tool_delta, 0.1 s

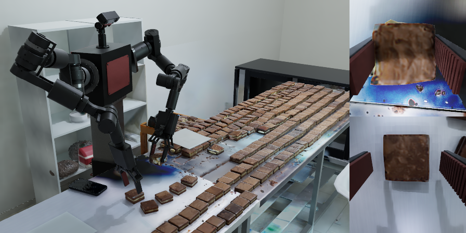R -169 791 1328, 18 96 19, 71 0 -70, 73. L -82 775 1560, -26 89 -37, -82 0 57, 57. Camera 846, 0 34 94, 100 0 0

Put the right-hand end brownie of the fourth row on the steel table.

R500500500500500500501 L495499510500501499498
